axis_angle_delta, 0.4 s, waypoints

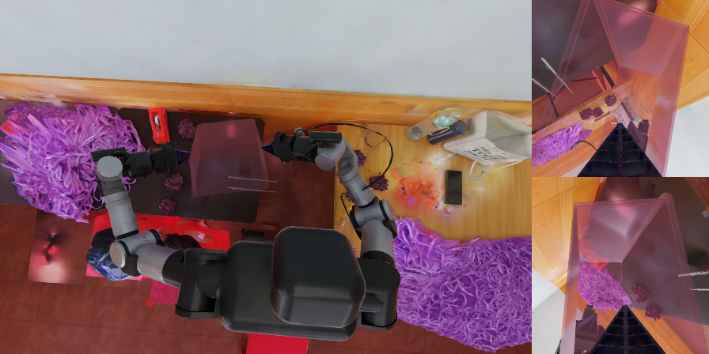R 404 99 203, 18 77 -61, -63 -39 -67, 0. L 354 370 213, 38 -71 -59, 86 4 50, 0. Camera 195 70 1154, 10 1 -100, 8 -100 0

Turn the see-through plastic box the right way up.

right position: -1.2 0.6 2.6; rotation: 0.02 0.96 -0.26 15.7
left position: -0.7 -1.8 1.5; rotation: -0.48 0.83 0.28 16.6
